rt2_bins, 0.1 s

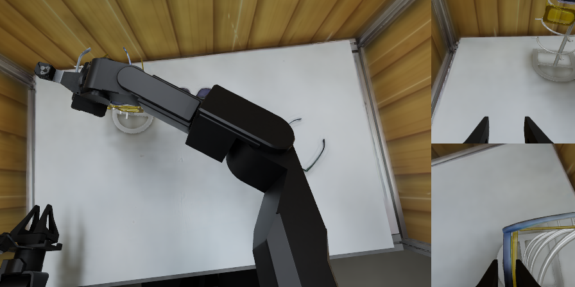R 512 183 248, 15 57 -80, 96 -30 -3, 13. L 260 320 198, 94 -4 -34, -4 -100 0, 27. Camera 268 -98 833, 17 -2 -99, -11 -99 0

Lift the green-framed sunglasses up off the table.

0 128 128 129 128 128 128 223 128 128 128 128 128 128 185
